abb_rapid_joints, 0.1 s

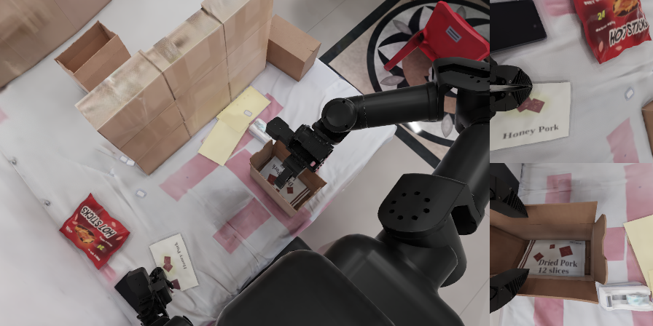R joints -43 -82 74 -123 -131 41 -43, 243 -270 177, -1 21 -98, 1 -98 -21, 75. L joints 24 3 2 -115 -25 50 -33, 318 230 32, 50 -18 -85, -34 -94 0, 0. Camera 170 -21 1101, 20 -19 -96, -68 -73 0
T_ROB_R: MoveAbsJ [-43.3,-82.2,74.0,-122.6,-131.0,41.2,-42.8], vmax, fine, tool0;
T_ROB_R: g_MoveTo 75.2;
T_ROB_L: MoveAbsJ [23.8,2.5,1.7,-115.3,-25.4,49.8,-32.9], vmax, fine, tool0;
T_ROB_L: g_MoveTo 0.0;

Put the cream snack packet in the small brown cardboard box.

T_ROB_R: MoveAbsJ [-46.3,-86.0,71.5,-127.0,-138.1,42.6,-46.9], vmax, fine, tool0;
T_ROB_R: g_MoveTo 66.1;
